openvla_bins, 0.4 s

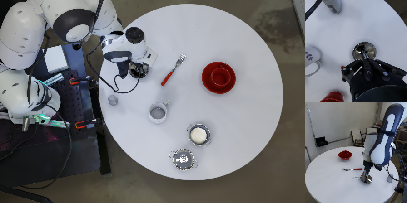R -66 -166 1453, 0 25 97, -32 -92 24, 2. Camera 1415, 0 -25 -97

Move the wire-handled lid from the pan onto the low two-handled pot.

125 125 97 128 131 141 0
